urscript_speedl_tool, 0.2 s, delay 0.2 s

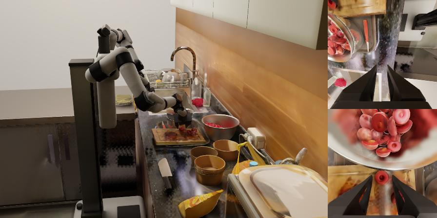R 108 788 1847, 0 87 49, 99 -7 14, 48. L -99 687 1984, 13 99 3, -98 13 -15, 24. Camera 846, 0 34 94, 100 0 0

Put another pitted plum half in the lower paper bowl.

speedl(in_tool([-0.005, 0.004, 0.001, -0.02, 0.00, 0.00]), a=5) # right
rq_move(165) # right
speedl(in_tool([0.000, 0.000, 0.000, 0.00, 0.00, 0.00]), a=5) # left
rq_move(186) # left
